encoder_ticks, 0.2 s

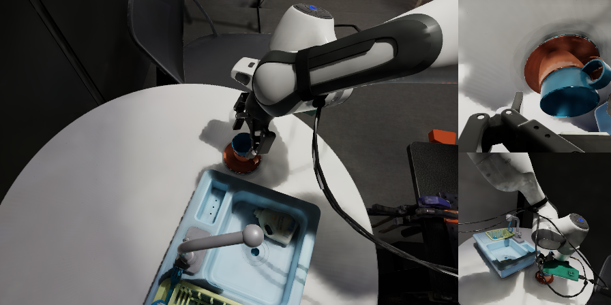R joints -17 40 -8 -100 45 142 -82, 651 -228 64, 28 27 -92, -44 89 13, 84. Camera 652 127 721, 4 -45 -89, -100 -10 0
1857,2507,1961,905,2558,3665,1120,84

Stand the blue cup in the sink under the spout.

1857,2507,1961,905,2558,3665,1120,44
